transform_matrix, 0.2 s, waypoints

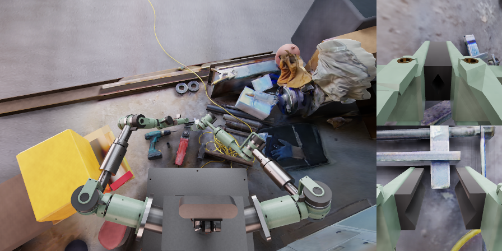R 554 -12 26, 32 5 -95, 15 -99 0, 27. L 615 64 30, 42 -51 -75, -9 -84 53, 0. Camera 2 56 1491, 36 0 -93, 1 -100 1
right matrix: 0.937 0.152 0.316 0.554 0.145 -0.988 0.047 -0.012 0.319 0.001 -0.948 0.026; gripper: 0.027
left matrix: 0.903 -0.089 0.421 0.615 0.156 -0.844 -0.513 0.064 0.401 0.529 -0.748 0.030; gripper: 0.000

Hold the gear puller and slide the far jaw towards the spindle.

right matrix: 0.936 0.153 0.318 0.545 0.151 -0.988 0.034 -0.018 0.319 0.016 -0.948 0.060; gripper: 0.028
left matrix: 0.908 -0.092 0.410 0.615 0.150 -0.840 -0.522 0.063 0.392 0.535 -0.748 0.030
